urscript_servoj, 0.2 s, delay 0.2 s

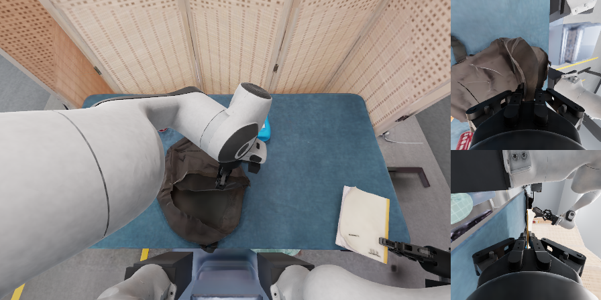R joints -57 42 -28 -118 37 69 45, 146 -516 98, 37 92 -15, 7 13 99, 5. L joints 9 6 -45 -131 4 110 16, 329 12 171, -34 25 -90, -91 13 38, 7. Camera 177 -13 767, 40 1 -92, 1 -100 -1
servoj([-1.0011, 0.7388, -0.4805, -2.0529, 0.6442, 1.2080, 0.7833]) # right
rq_move(239) # right
servoj([0.1495, 0.0966, -0.7867, -2.2880, 0.0685, 1.9183, 0.2841]) # left
rq_move(233) # left

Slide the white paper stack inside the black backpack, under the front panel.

servoj([-0.8287, 0.5540, -0.4306, -2.2450, 0.6665, 1.3302, 0.8592]) # right
rq_move(254) # right
servoj([0.1623, 0.3510, -0.7318, -1.9727, 0.0553, 1.6242, 0.3348]) # left
rq_move(255) # left
